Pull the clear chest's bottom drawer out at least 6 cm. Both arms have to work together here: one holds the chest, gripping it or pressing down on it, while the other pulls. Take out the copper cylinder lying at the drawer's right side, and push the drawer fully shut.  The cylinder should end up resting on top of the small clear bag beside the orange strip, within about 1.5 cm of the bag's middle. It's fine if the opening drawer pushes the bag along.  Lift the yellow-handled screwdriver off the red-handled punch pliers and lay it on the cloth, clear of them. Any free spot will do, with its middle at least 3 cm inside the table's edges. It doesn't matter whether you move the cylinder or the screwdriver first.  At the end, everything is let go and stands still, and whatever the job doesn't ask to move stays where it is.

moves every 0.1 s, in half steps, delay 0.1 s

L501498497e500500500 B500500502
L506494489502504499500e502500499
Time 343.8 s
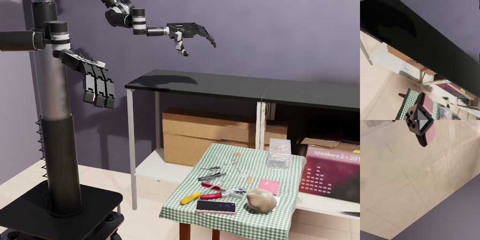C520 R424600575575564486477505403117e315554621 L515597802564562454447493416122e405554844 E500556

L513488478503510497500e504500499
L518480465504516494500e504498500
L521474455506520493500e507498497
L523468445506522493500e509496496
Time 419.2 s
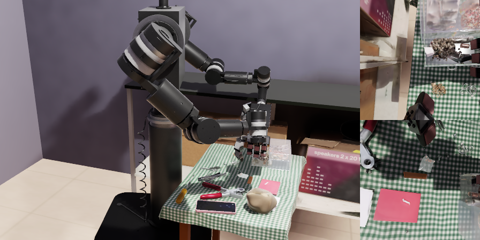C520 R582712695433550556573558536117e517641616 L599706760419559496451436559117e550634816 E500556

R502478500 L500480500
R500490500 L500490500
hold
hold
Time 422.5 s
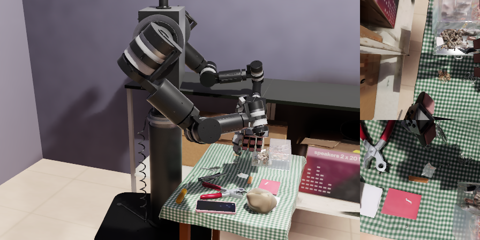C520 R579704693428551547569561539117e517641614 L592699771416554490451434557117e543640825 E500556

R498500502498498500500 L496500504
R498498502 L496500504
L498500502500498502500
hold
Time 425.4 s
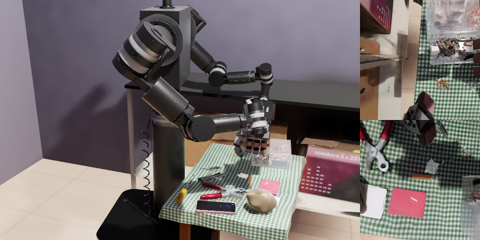C520 R581706690432552552572561533117e514640617 L601702767416553496456434560117e556640824 E500556

R505518503 L501520496
R500516502 L500518498
R498514502 L500518500
R500514502 L500518498
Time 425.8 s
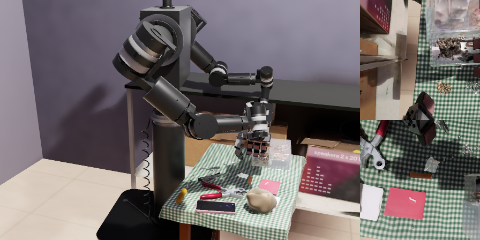C520 R582709691432551552572561533117e516638619 L601706766416554496455434561117e556640823 E500556

R500514500 L500514498
R500512500 L498510500
R500510500 L498510502
R500510500 L500512502
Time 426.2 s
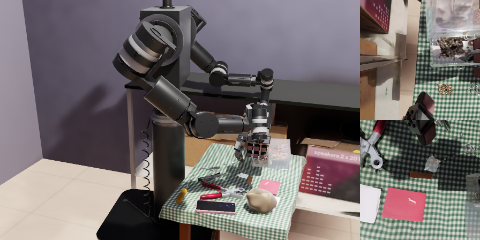C520 R582712691432551552572561533117e517638620 L601709766416554496455434561117e557639823 E500556

R500512500 L500512500
R498512500 L500510500
R498512500 L500510502
R500512500 L500512502
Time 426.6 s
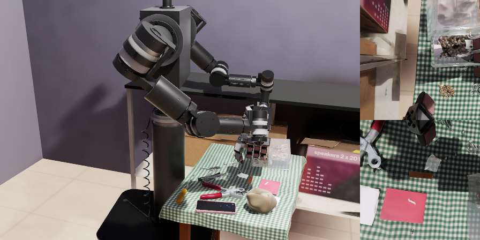C520 R582714691432551552572561533117e517637620 L601712766416554496455434561117e557639823 E500556

R500510500 L500512500
R500510498 L500510500
R500510498 L500510500
R500510500 L498510498
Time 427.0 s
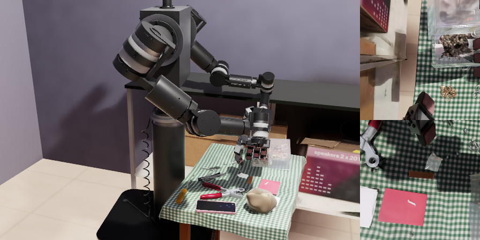C520 R582717691432551552572561533117e518636621 L601714767416554496455434561117e558639822 E500556

R498510500 L498510498
R498510500 L500512500
R502512500 L502510500
R504510499 L502508498
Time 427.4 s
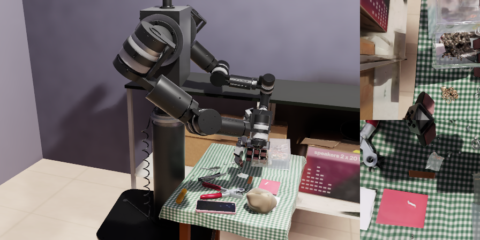C520 R582719691432552552572561533117e519635622 L601716766416554496455434561117e558638822 E500556

R502504500e503500495 L502504498
R500502502e499502494 L499504496
R500504502 L499506494496500501500
L499504496
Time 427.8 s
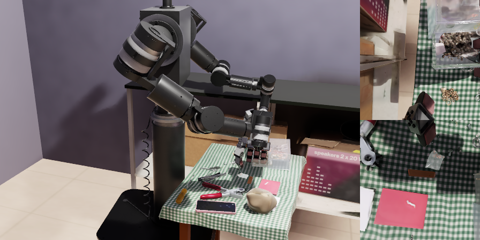C520 R582720692432551552572561533117e521634622 L601717766416554496455435561117e559638821 E500556

R501500504 L500504498498500502500
R501502504 L499504496496500501500
L499504496
R500500502 L497504496496500501500
